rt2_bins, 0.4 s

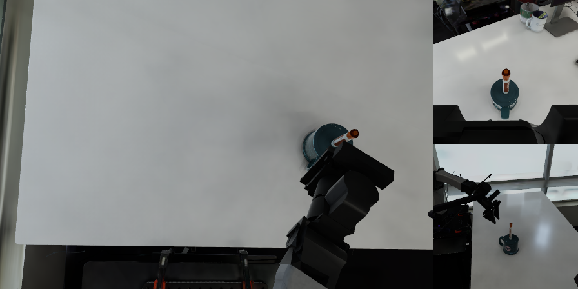R 384 -265 212, 64 -44 -63, -57 -82 1, 46. Camera 325 -28 915, 17 -1 -98, -3 -100 1

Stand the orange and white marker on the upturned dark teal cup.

0 128 128 128 128 128 128 98
